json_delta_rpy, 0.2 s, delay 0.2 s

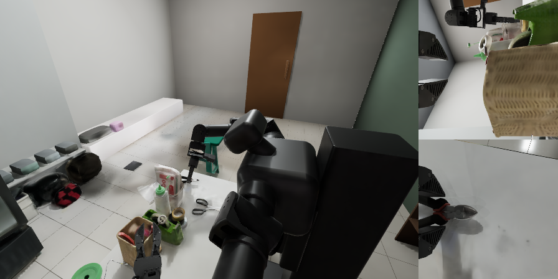R 471 -330 38, 25 8 -97, -30 95 0, 46. L 363 188 229, 59 -80 10, 79 59 13, 29. Camera -25 560 836, 33 -83 -45, -93 -37 0

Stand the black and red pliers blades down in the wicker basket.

{"right": {"position": {"x": -32.2, "y": 1.2, "z": 21.5}, "rotation": {"roll": 1.4, "pitch": -3.4, "yaw": 5.7}, "grip": 0.08}, "left": {"position": {"x": -20.7, "y": -27.2, "z": 7.8}, "rotation": {"roll": 6.0, "pitch": 5.0, "yaw": -9.5}, "grip": 0.38}}
